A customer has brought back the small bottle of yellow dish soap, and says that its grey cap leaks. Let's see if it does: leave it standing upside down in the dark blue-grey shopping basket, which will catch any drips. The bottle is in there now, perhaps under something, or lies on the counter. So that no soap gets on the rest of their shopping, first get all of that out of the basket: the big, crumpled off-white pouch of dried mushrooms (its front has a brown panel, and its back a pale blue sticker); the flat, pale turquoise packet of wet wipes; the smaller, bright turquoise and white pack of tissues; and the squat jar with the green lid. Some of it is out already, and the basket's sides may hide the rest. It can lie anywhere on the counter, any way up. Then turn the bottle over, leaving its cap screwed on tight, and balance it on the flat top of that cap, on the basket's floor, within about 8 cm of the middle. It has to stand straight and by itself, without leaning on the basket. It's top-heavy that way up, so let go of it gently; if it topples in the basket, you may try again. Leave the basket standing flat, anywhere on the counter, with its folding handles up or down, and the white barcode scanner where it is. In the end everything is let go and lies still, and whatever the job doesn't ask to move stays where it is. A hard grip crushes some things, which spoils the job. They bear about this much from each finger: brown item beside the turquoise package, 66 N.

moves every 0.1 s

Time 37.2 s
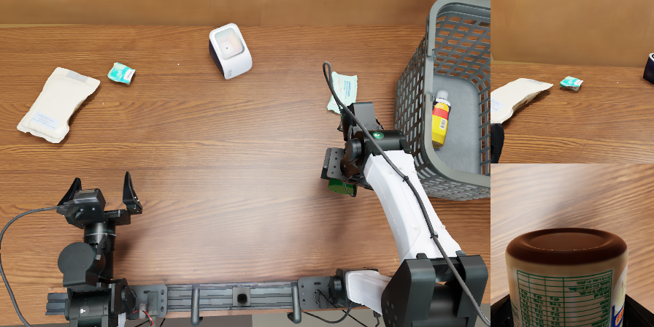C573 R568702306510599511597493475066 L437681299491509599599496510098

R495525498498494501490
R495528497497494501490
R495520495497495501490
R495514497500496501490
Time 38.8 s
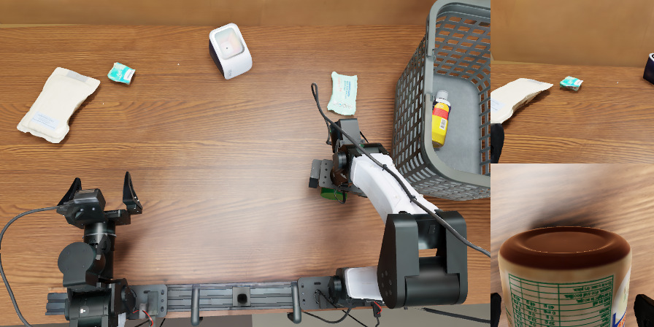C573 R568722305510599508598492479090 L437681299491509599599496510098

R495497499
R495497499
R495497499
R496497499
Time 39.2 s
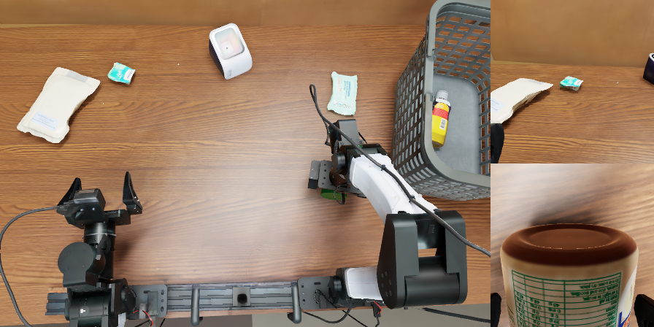C573 R568722305510599508598492480090 L437681299491509599599496510098

R497496501
R498495501
R499496502
R500497501
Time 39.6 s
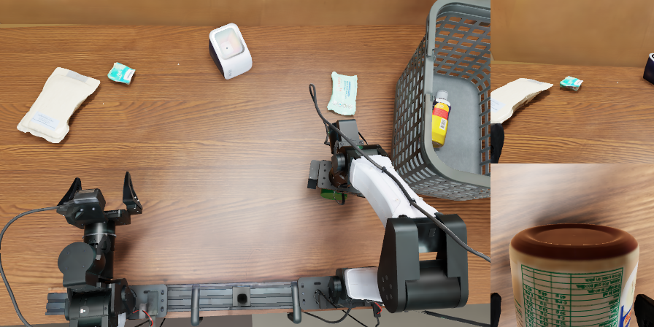C573 R567721305509599509598493481090 L437681299491509599599496510098

hold
hold
R500486500
R500473500
R500451505
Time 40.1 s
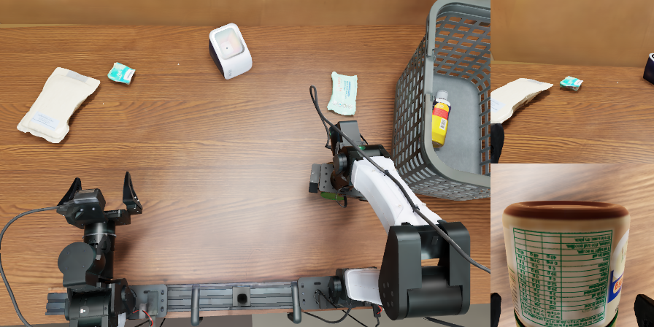C573 R567717301509599505598492481090 L437681299491509599599496510098

R500435515505501500500
R502427521511500499500
R504428523514500499500
R505429522515500498500
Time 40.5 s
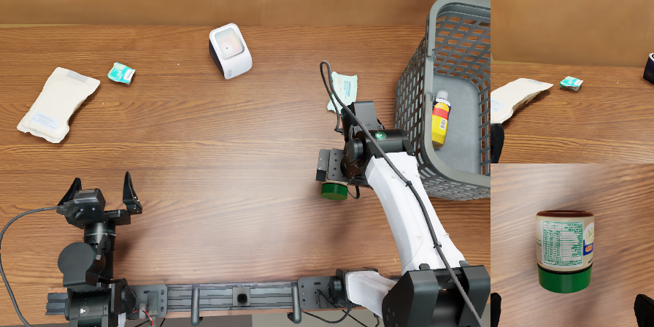C573 R567695305509599513598493482090 L437681299491509599599496510098

R506429521516500497500
R509429520516500497500
R512428519516501496500
R519429519515502496500
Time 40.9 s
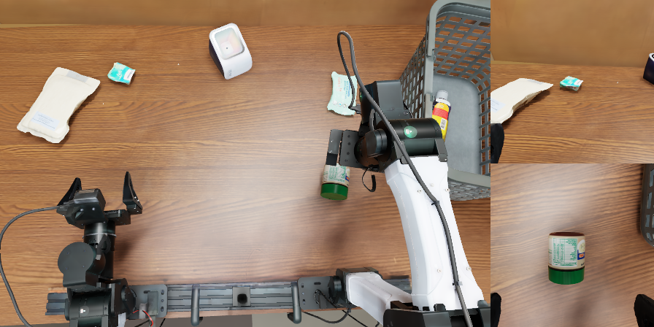C573 R567673310509596527598496482090 L437681299491509599599496510098

R526431519515503496500
R539438519513504496500
R546446519511504496500
R547464518507502497500
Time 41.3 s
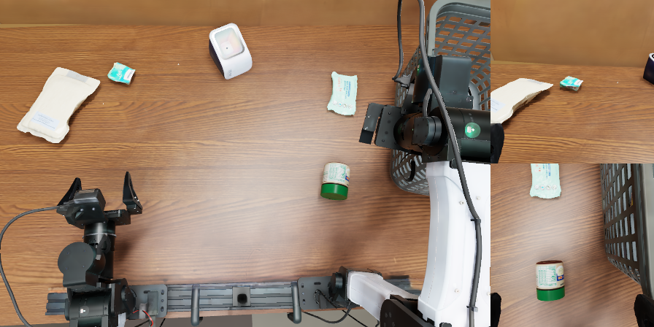C573 R580653315515590541597496475090 L437681299491509599599496510098

R543477517504501499500
R541484515503500500500
R526489512
R527493511
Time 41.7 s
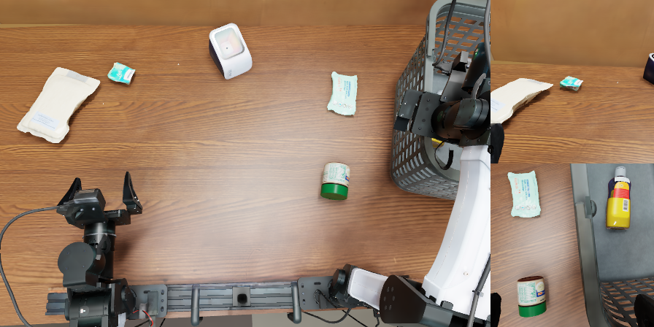C573 R592648318517588543596496471090 L437681299491509599599496510098

R533495512502499500500
R543497513502501500500
R530497512
R530500513503500500500
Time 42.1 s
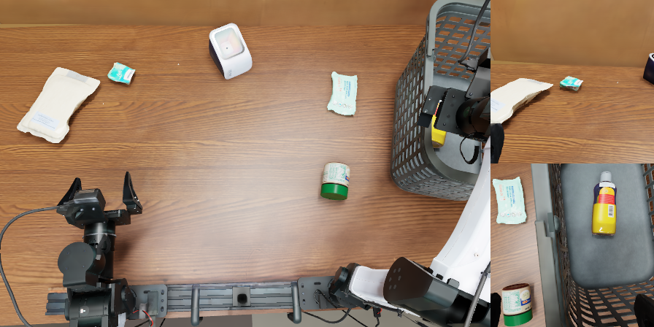C573 R603648320517588544595496470090 L437681299491509599599496510098

R534503514503500501500
R543506515503501501500
R531506513
R528510513501499501500
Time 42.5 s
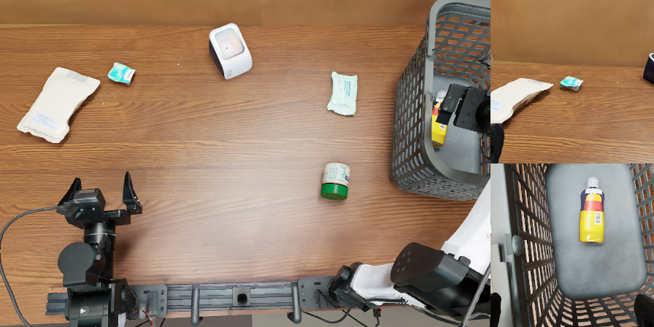C573 R613652322517588544595498469090 L437681299491509599599496510098

R530512514502500501500
R538519515502501502500
R529515511
R523521511499500503500
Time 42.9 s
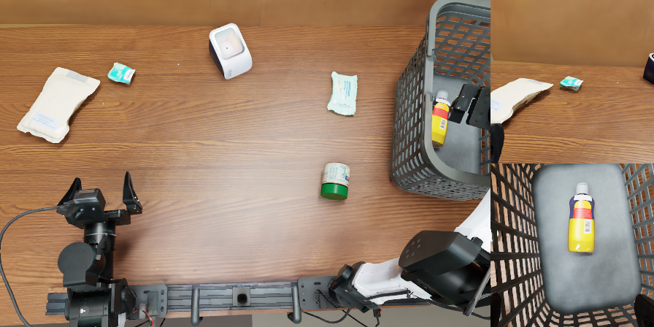C573 R622656325516588545595499468090 L437681299491509599599496510098

R522527513
R527536515499500503500
R520533508497501504500
R515538508496501505500
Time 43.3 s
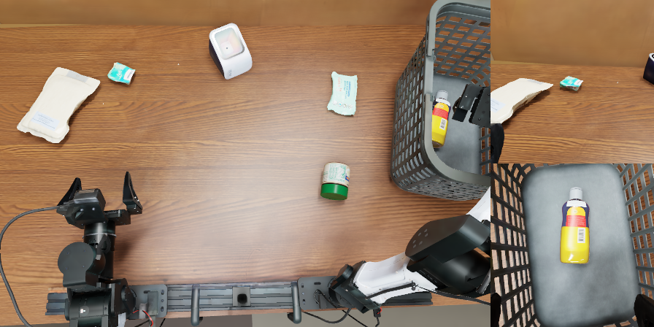C573 R628663329516588545595500468090 L437681299491509599599496510098

R513540511497500504500
R515548512497500504500
R511541507496501505500
R509542506495501505500
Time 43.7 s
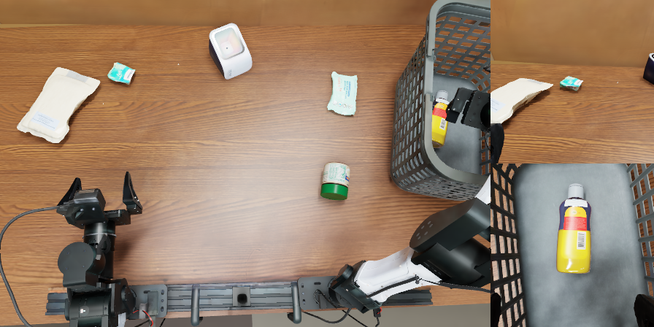C573 R631674332514589544595501468090 L437681299491509599599496510098

R510542508497501504500
R510547509497501504500
R506543505495501505500
R505538504496501504500
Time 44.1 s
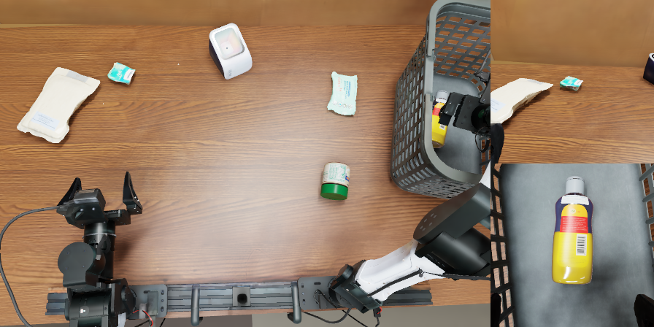C573 R633684335513590542595501469090 L437681299491509599599496510098

R506531505498501503500
R506531504497502503500
R505531503497502504500
R505529502497502503500
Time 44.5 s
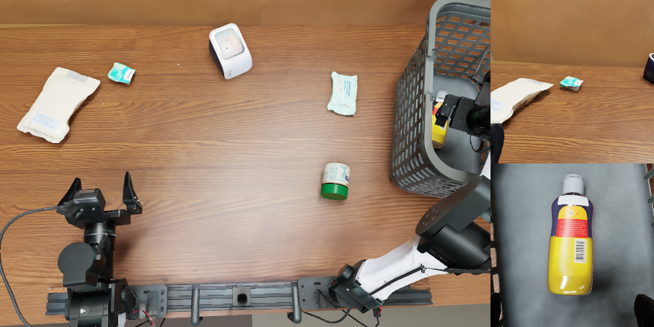C573 R634689337513590542595502469090 L437681299491509599599496510098

R504525501497502503500
R504524501497502503500
R504523501497502503500
R504524501497502503500
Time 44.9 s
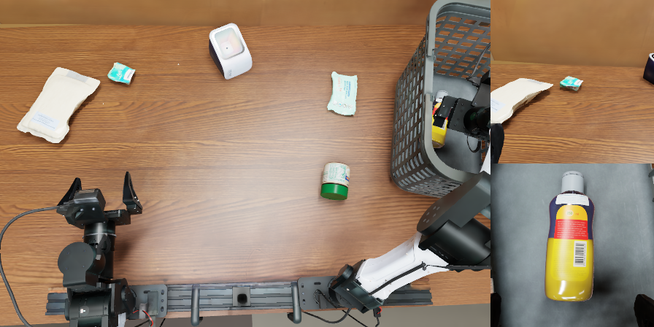C573 R635692337512590542595502469090 L437681299491509599599496510098

R503524501497502503500
R503521500497502503500
R502518499498502503500
R502516499498502503500
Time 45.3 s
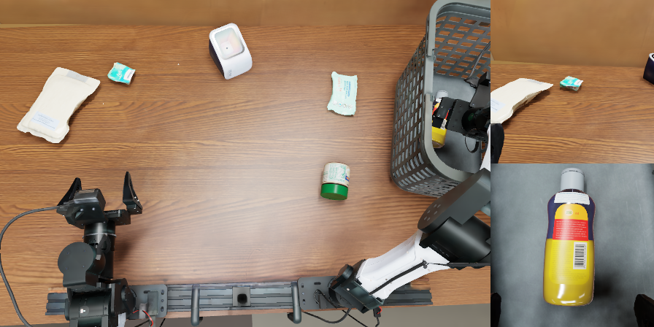C573 R635694338512590541595502469090 L437681299491509599599496510098

R502515499498502503500
R502514499498502503500
R502513499498502502500
R502511499498502502500
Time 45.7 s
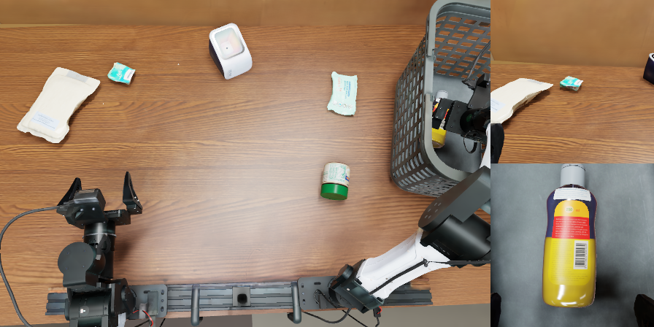C573 R635696338511591540595503468090 L437681299491509599599496510098

R501507499
R501503500
hold
hold
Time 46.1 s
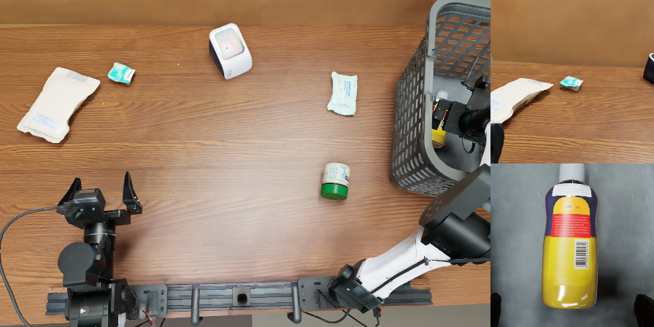C573 R635698338510591539594504467090 L437681299491509599599496510098

hold
R502510505
R503519510
R504531513
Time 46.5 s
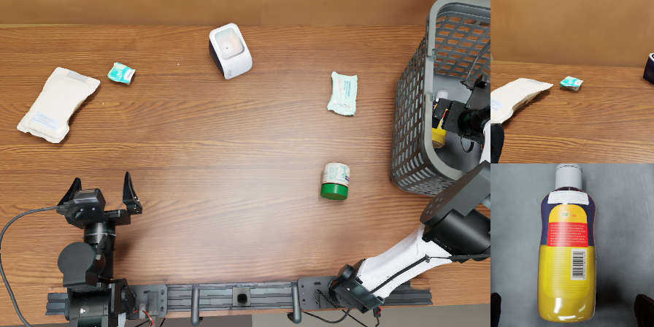C573 R637700339511591541594503467090 L437681299491509599599496510098

R502535513499501501500
R499532512
R498526509
R499519508
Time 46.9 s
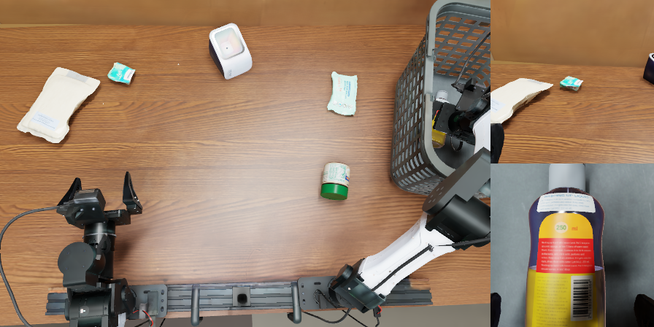C573 R638711344510591541594505466090 L437681299491509599599496510098

R499516506
R499514506
R499511505
R499508504
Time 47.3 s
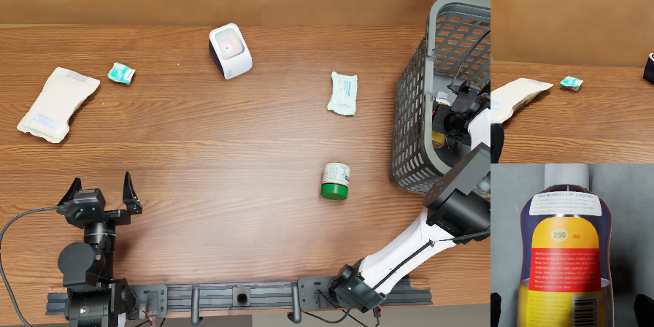C573 R638716345510591540594505466090 L437681299491509599599496510098

R499507504
R500507505
R500507505
R499505505
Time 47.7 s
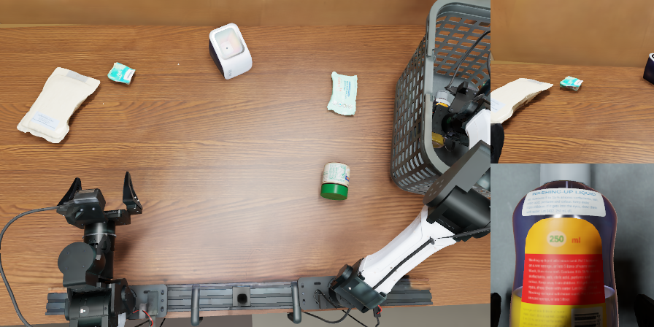C573 R639719346510591540594505465090 L437681299491509599599496510098

R500502505
R500499505500500498492
R500498505500500498492
R500497504500500498484
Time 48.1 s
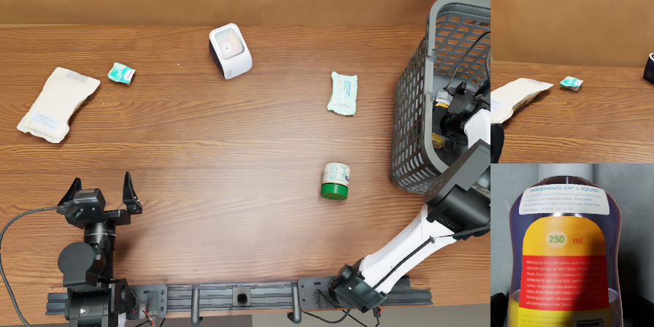C573 R638719346510591539594505465080 L437681299491509599599496510098

R500497504500500498484
R500497504500500498484
R501497504500499498484
R501497503500499499484
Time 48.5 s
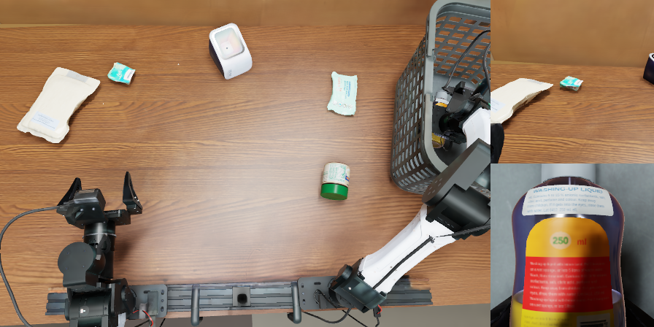C573 R638720346511592539594504465059 L437681299491509599599496510098

R502497503501500499484
R502497503501500499484
R502497503501500499484
R501497503501500499492
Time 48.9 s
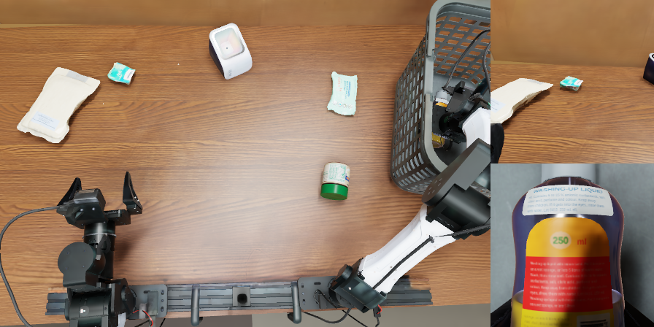C573 R638719346511592539594504465056 L437681299491509599599496510098

R501497502501500499492
R501498502501500500492
R501498501
R501498501
R501498501
R501498501
hold
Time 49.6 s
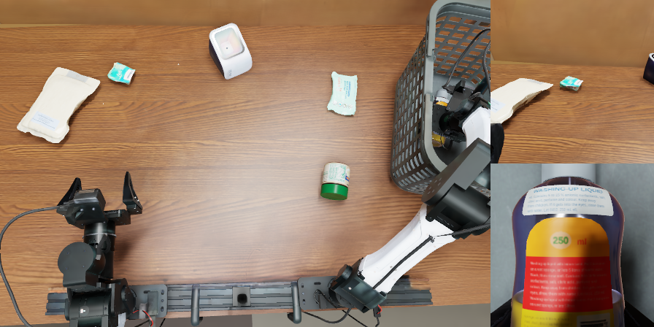C573 R638719347511591539594503465056 L437681299491509599599496510098

hold
hold
R500485500
R500471500
R498450498
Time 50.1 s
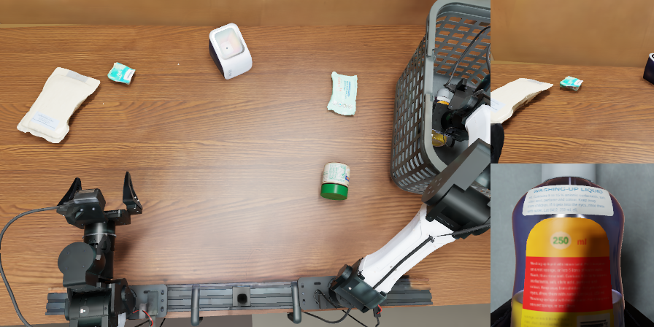C573 R638717346510593537594504465056 L437681299491509599599496510098

R497432497503500498490
R495417494506500496490
R499427498509500494490
R497424496509500493490
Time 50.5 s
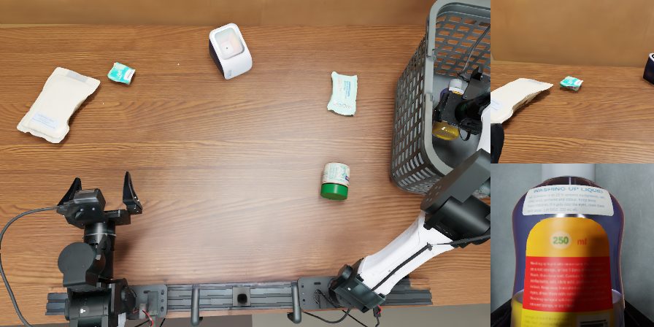C573 R637702345510592537594504465056 L437681299491509599599496510098

R493426489507501495490
R490421484506501496490
R491412486508501494490
R494430491508501494490
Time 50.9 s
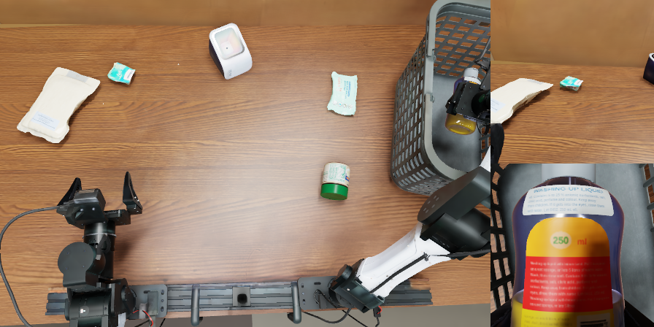C573 R634684341511592538594503465056 L437681299491509599599496510098

R493432490508501494490
R486435485505502496490
R481427482506502496490
R475418484509503493490
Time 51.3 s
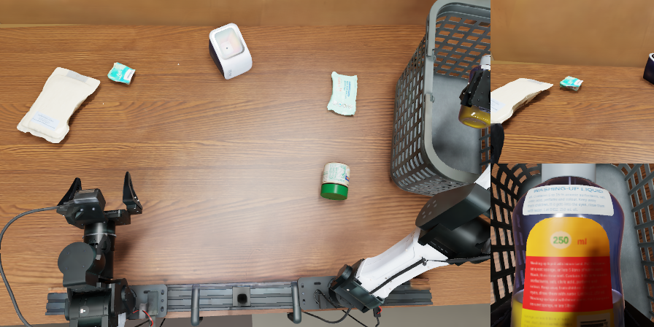C573 R630664337514590542593503464056 L437681299491509599599496510098

R469415484509503492490
R459422485509503493490
R455431485508505494490
R454452487506506496490
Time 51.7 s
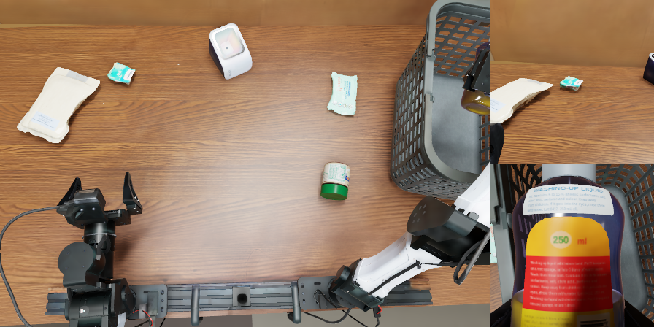C573 R619644335517587547593501464056 L437681299491509599599496510098

R456467490505507497490
R458477490503508499490
R473485488501508499490
R476494490501508499490
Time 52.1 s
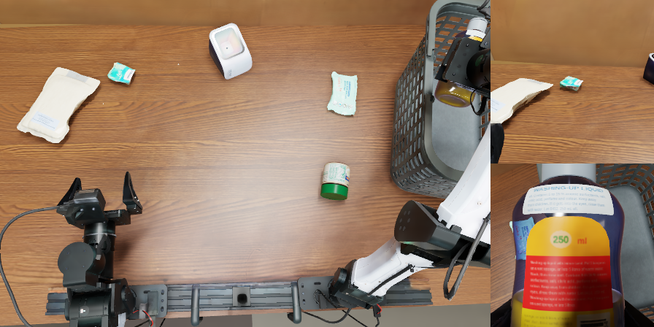C573 R603638336518586549592503461056 L437681299491509599599496510098

R474500491501509499490
R464506491500508499490
R474505491500507499490
R479512492499508499490
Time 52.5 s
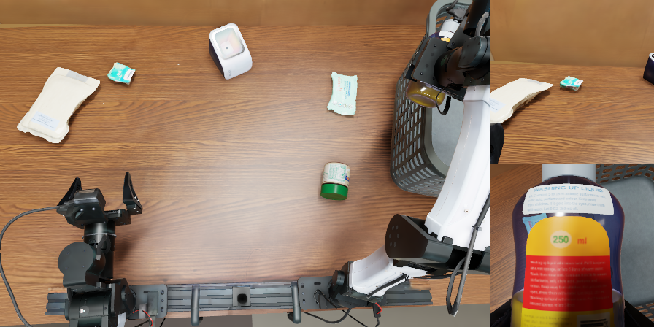C573 R592640337518586548591504459056 L437681299491509599599496510098

R480518492498508499490
R473523492498508499490
R481516491499507499490
R484517490499507498490
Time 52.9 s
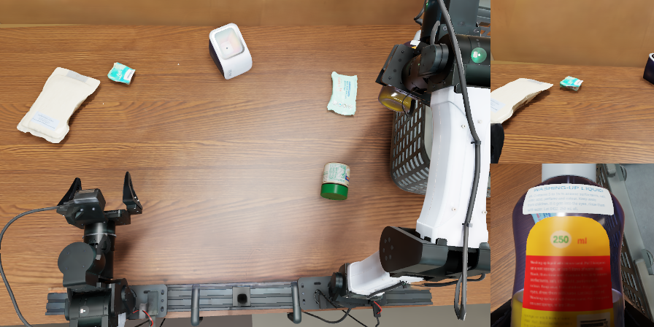C573 R583648338518588545589504455056 L437681299491509599599496510098

R485520490500507497490
R478526490499507497490
R485519489499506498490
R488521490499506498490
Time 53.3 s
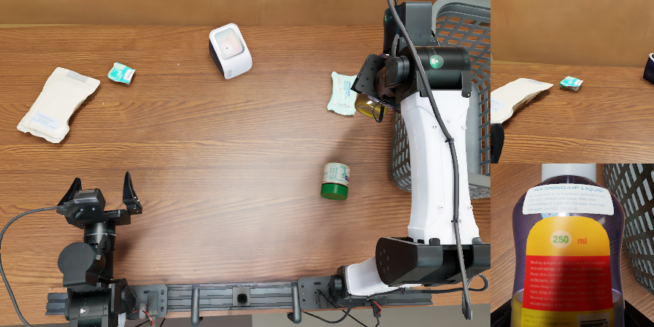C573 R575657338519589542588504453056 L437681299491509599599496510098

R489523491500507497490
R483530490499506497490
R489522490499505497490
R491522490500506497490
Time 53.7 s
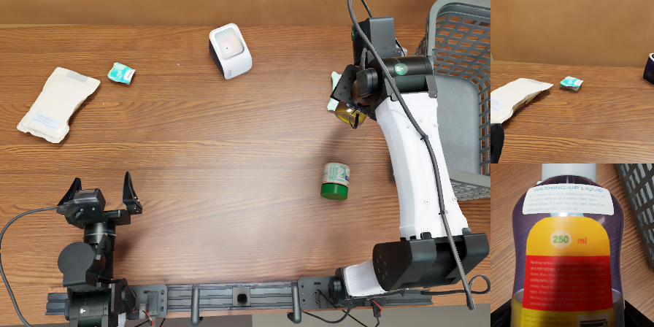C573 R568666338519589541587504451056 L437681299491509599599496510098

R490524493501506497490
R485532492500505497490
R491524491499505497490
R493526492499505497490
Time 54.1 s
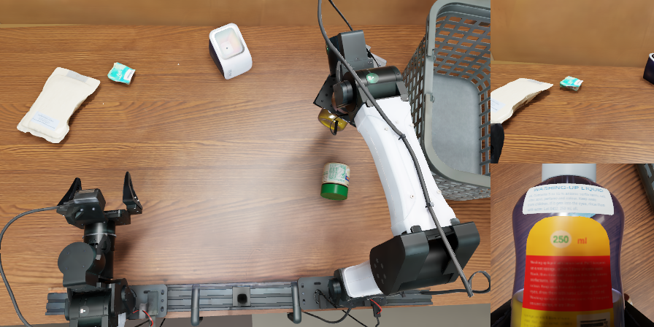C573 R562674339519589540586504449056 L437681299491509599599496510098

R492530495499506496490
R487540495497505496490
R492533494497504496490
R493536494496505496490
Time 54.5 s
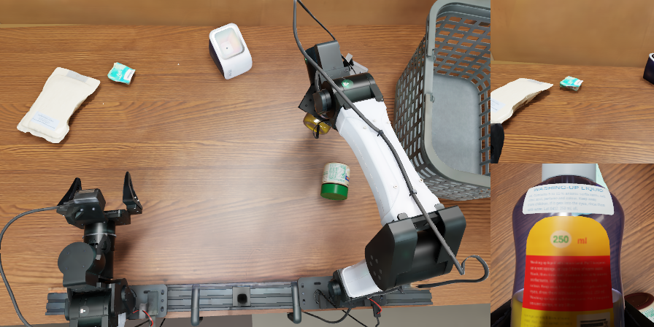C573 R556683340519590540585506447056 L437681299491509599599496510098

R493537495497505496490
R488543497497505496490
R493537493496504496490
R494536493496505496490
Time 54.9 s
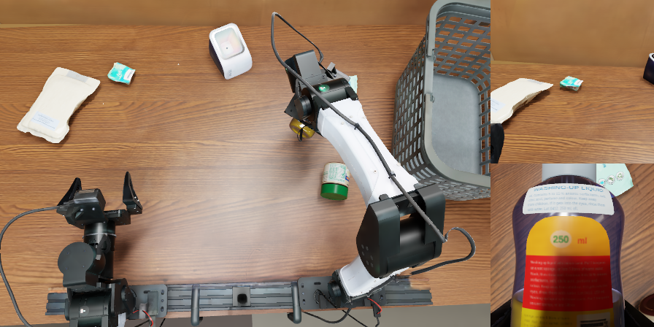C573 R550693341519590538583506445056 L437681299491509599599496510098

R493536494497505496490
R489542495497505496490
R494536491496504496490
R498537491497504495490
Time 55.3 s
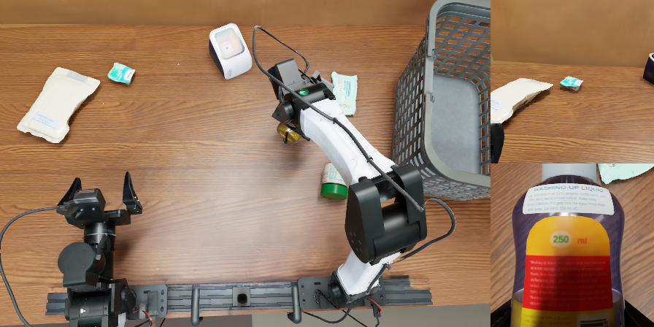C573 R544704343519591537582506443056 L437681299491509599599496510098

R499537492498503496490
R499540491497503495490
R503532487496502494490
R507527488497502495490
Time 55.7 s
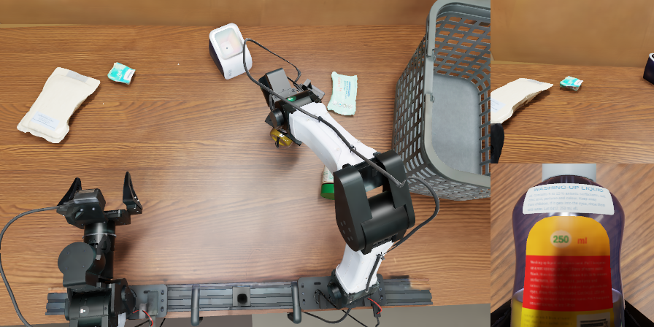C573 R541713343519592535581506442056 L437681299491509599599496510098

R509523490499502495490
R510525490498502495490
R511526487497502494490
R511522487497501494490
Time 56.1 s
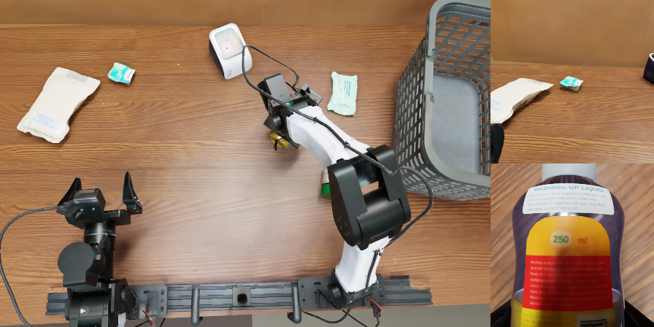C573 R541718343519591536580507441056 L437681299491509599599496510098

R511518488498501494490
R510517489498501494490
R510517489498501494490
R511517488498501494490
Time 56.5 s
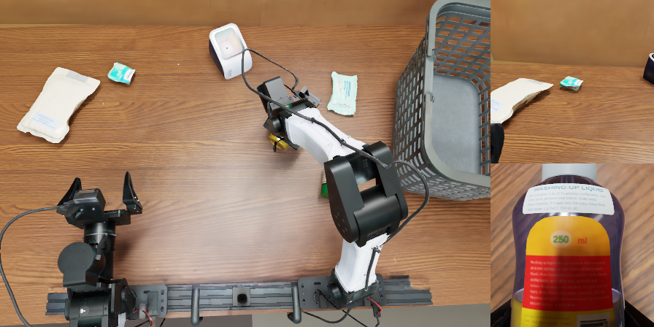C573 R541721344518591536580507441056 L437681299491509599599496510098

R511516487498501494490
R511512488498501494533
R510510488497501494533
R510509488498501494520
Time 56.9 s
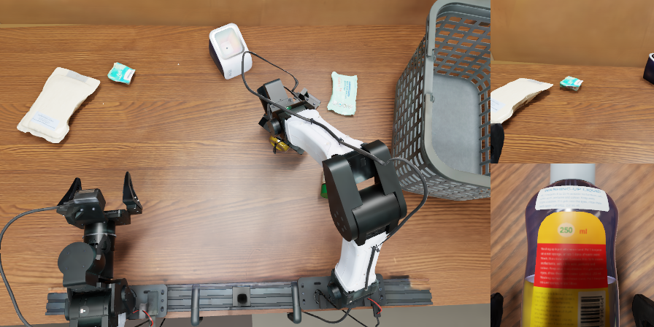C573 R541723343519591536580507441087 L437681299491509599599496510098

R510509488498500494500
R510509488497500494500
R510509487497500494500
R508508489497500495500
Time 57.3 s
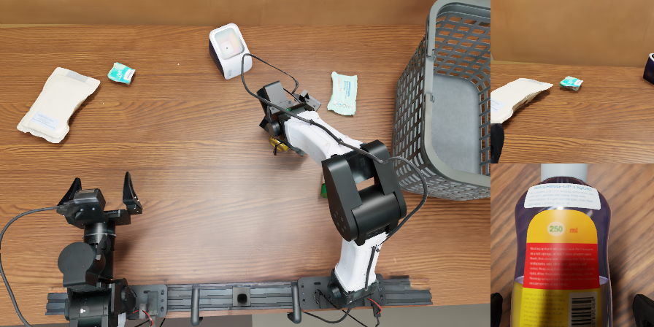C573 R542723343521591536580505441088 L437681299491509599599496510098

R506506492498500497500
R503503496
R502501497
hold
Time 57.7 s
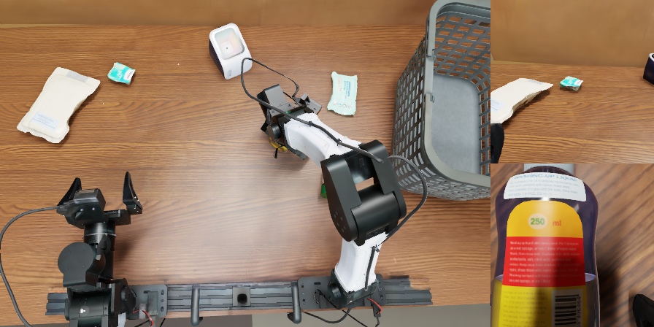C573 R543725341523591535580502440088 L437681299491509599599496510098

hold
R499500500503500497500
R498499500507500494500
R497497502513500491500
R497494503517501488500
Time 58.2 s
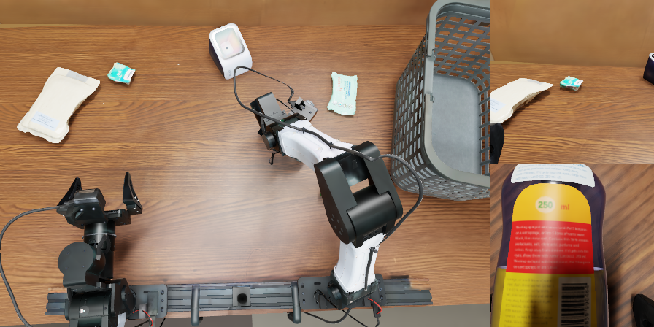C573 R542726340528586541582501442088 L437681299491509599599496510098

R499491504520502486500
R500488505521502486500
R502488505521503485500
R503488504521503484500
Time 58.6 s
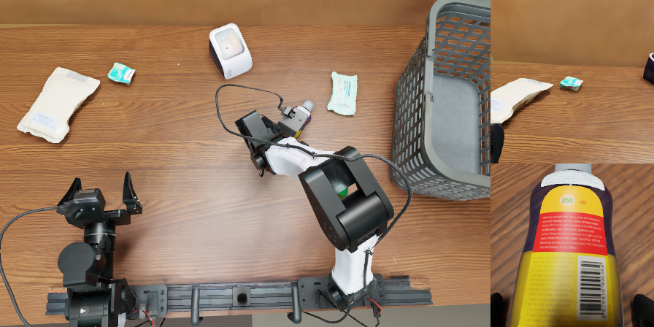C573 R539724341538571559583502444088 L437681299491509599599496510098

R502490504521503484500
R503493501520503483500
R506494501514503487500
R507494500507503491500
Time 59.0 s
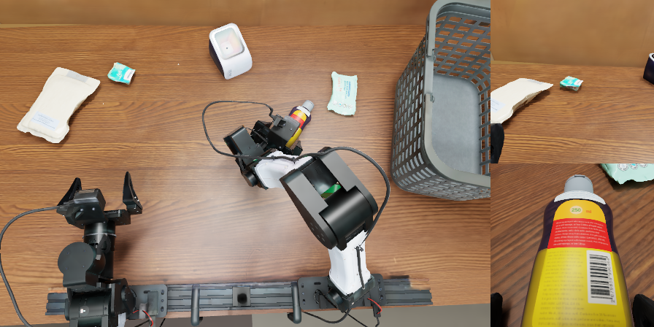C573 R538723341547554570582501443088 L437681299491509599599496510098

R506493502504503495460
R503495502503502498460
R501497502502501499460
R501497502501501500460
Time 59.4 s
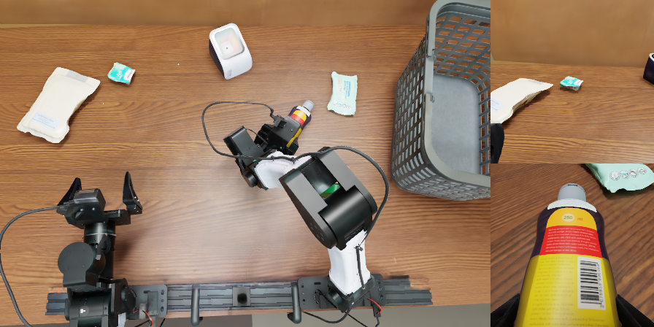C573 R540723341549551570582500442056 L437681299491509599599496510098

R501497502501501500460
R500497502501501500460
R500497502
R500497502
